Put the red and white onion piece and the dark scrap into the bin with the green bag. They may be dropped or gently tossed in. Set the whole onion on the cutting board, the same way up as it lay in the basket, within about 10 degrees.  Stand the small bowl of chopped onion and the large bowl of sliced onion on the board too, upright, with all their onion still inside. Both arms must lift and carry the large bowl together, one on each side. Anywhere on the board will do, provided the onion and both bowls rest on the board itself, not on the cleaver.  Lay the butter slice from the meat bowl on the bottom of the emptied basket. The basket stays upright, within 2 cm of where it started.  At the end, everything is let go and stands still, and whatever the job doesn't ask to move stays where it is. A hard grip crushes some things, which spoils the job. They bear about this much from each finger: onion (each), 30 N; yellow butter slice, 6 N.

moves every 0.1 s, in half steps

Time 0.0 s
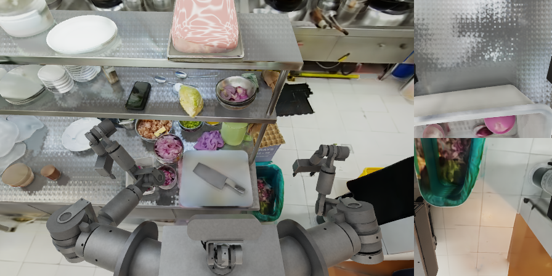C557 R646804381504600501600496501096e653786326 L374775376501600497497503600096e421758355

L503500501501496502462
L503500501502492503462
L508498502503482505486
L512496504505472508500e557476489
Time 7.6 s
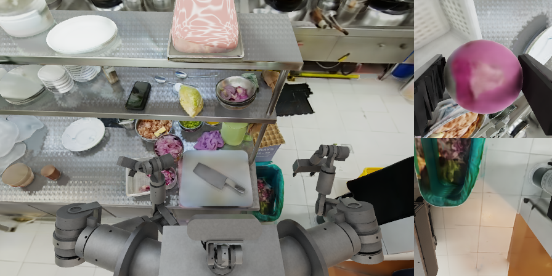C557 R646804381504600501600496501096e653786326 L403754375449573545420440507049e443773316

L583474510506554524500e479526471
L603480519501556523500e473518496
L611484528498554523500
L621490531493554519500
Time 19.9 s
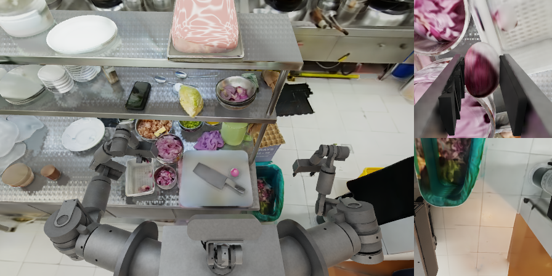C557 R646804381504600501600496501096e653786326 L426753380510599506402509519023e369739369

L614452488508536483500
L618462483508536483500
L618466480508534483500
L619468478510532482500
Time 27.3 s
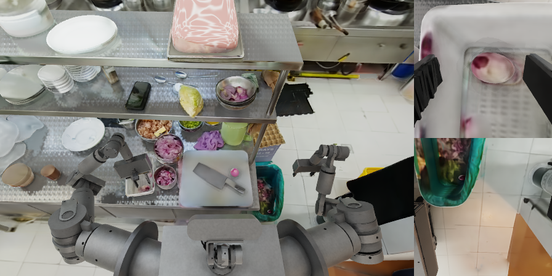C557 R646804381504600501600496501096e653786326 L416776355521591463404513475060e340749352

L494564494
L496562493e500542467
L498554497e508542471
L502540496
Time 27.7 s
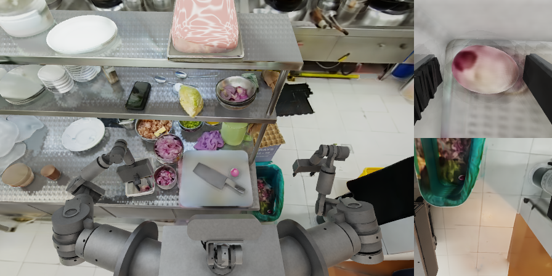C557 R646804381504600501600496501096e653786326 L415790355521591464404513475060e339757345

L501528497
L499514498498498501495
L499502498498498501495
L500500500500500500492
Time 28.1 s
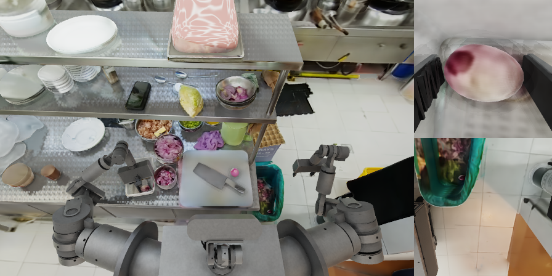C557 R646804381504600501600496501096e653786326 L415792354521590463404512475054e339758344

L500500500500500500492
L500500500500500500492
L500500500500500500492
L500500500500500500492
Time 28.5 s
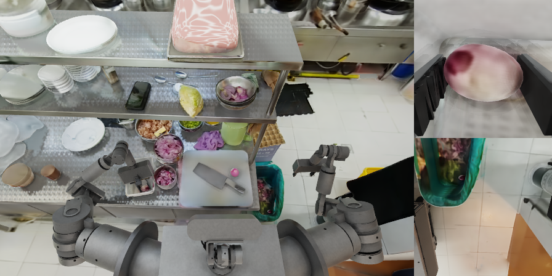C557 R646804381504600501600496501096e653786326 L415792354521590463404512475048e339758344

L500500500500500500495
L500500500500500500495
L500492500500500500506
L500482500
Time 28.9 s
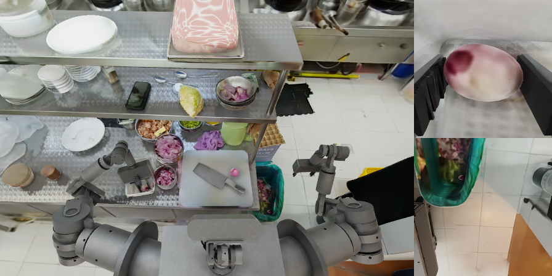C557 R646804381504600501600496501096e653786326 L415792354521590463404512475048e339758344

L500462500
L501444502e523496521
L502438503e528496525
L503438501
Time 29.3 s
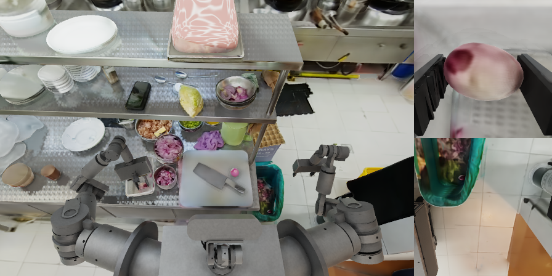C557 R646804381504600501600496501096e653786326 L415780354521590463404512475048e343756348

L501456502
L501474502
L501488502
Le510508501
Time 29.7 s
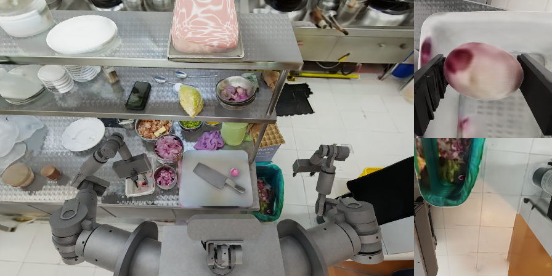C557 R646804381504600501600496501096e653786326 L415775354521590463404512475048e344754351

Le508510497
hold
hold
hold
L500492500
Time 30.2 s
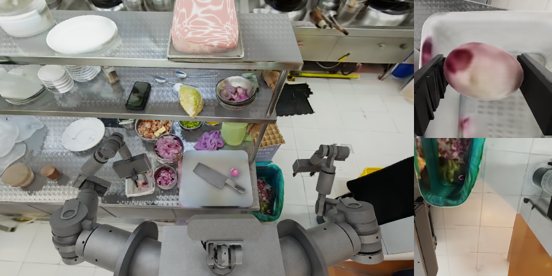C557 R646804381504600501600496501096e653786326 L415774354521590463404512475048e346754352

L500482500
L508474497501496502500
L513468494501492504500
L522454490501486509500
